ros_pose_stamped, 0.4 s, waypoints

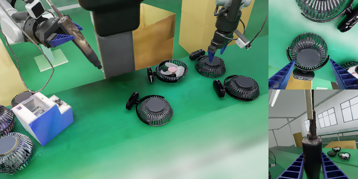R 340 -205 410, 77 56 30, 63 -74 -23, 37. L 247 400 93, 0 0 -100, 39 -92 0, 89. Camera 933 -214 700, -70 20 -68, 33 94 -6
right_pose: {position: {x: 0.3403, y: -0.2050, z: 0.4100}, orientation: {x: -0.580, y: -0.114, z: -0.731, w: 0.341}}
right_gripper: {position: 0.0368}
left_pose: {position: {x: 0.2468, y: 0.4001, z: 0.0926}, orientation: {x: 0.980, y: 0.201, z: -0.002, w: 0.001}}
left_gripper: {position: 0.0894}

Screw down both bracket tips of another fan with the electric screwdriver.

right_pose: {position: {x: 0.3404, y: -0.2051, z: 0.4101}, orientation: {x: -0.580, y: -0.114, z: -0.731, w: 0.341}}
right_gripper: {position: 0.0000}
left_pose: {position: {x: 0.2302, y: 0.3987, z: 0.0925}, orientation: {x: 0.988, y: 0.156, z: 0.000, w: -0.002}}
left_gripper: {position: 0.0896}
